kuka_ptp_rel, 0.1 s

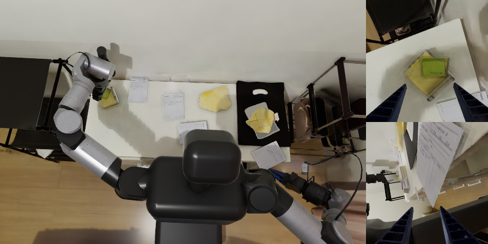R joints 53 -61 -16 -84 -157 84 -133, 91 -374 23, 56 75 -35, -21 -28 -94, 44. L joints -95 82 -89 -76 95 81 0, 442 442 97, 8 24 -97, 95 -32 0, 79. Camera -40 56 1189, 30 0 -96, 3 -100 1

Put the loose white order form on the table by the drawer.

R: PTP_REL {A1 -0.18, A2 0.12, A3 0.35, A4 -2.05, A5 0.27, A6 -1.88, A7 0.57}
L: GRIP(80.5)
